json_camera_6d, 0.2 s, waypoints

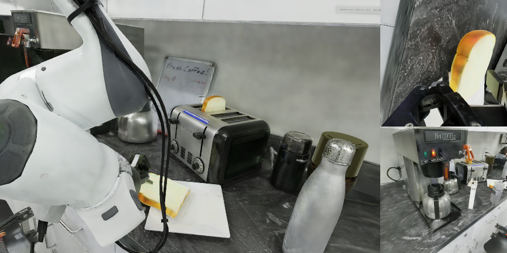R -105 154 474, 14 42 90, 22 -90 39, 53. Camera 382, 10 -93 -35
{"arm": {"position": [-0.105, 0.154, 0.474], "rotation": [-0.967, -0.140, 0.214, 0.216, -0.895, 0.390], "gripper": 0.053}}

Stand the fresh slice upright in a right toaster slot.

{"arm": {"position": [-0.125, 0.155, 0.481], "rotation": [-0.878, -0.321, 0.356, 0.384, -0.916, 0.120], "gripper": 0.053}}
